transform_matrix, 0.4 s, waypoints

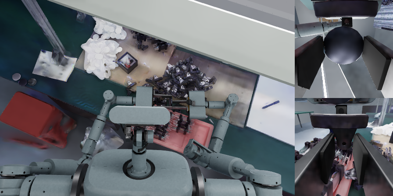R 430 -159 125, 1 99 -11, 100 -1 -1, 23. L 422 -135 196, -1 -100 1, 100 -1 0, 50. Camera 44 -17 1339, 33 0 -94, 2 -100 1
right matrix: 0.012 1.000 0.009 0.430 0.108 -0.010 0.994 -0.159 0.994 -0.011 -0.108 0.125; gripper: 0.023
left matrix: 0.004 1.000 -0.011 0.422 -0.007 -0.011 -1.000 -0.135 -1.000 0.004 0.007 0.196; gripper: 0.050

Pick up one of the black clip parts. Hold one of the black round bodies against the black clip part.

right matrix: 0.005 1.000 0.010 0.428 0.125 -0.011 0.992 -0.159 0.992 -0.004 -0.125 0.145; gripper: 0.018
left matrix: 0.013 1.000 -0.009 0.423 0.000 -0.009 -1.000 -0.134 -1.000 0.013 0.000 0.195; gripper: 0.009
